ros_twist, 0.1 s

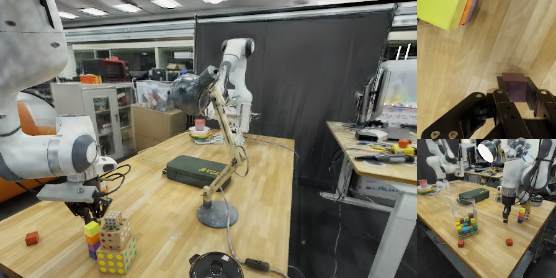R 450 86 36, 1 1 -100, -45 89 1, 26. Camera 155 -488 490, 83 46 -30, 49 -87 2

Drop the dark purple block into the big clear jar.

twist: {linear: {x: 0.086, y: 0.133, z: 0.193}, angular: {x: -0.01, y: 0.01, z: -0.35}}
gripper: {position: 0.000}
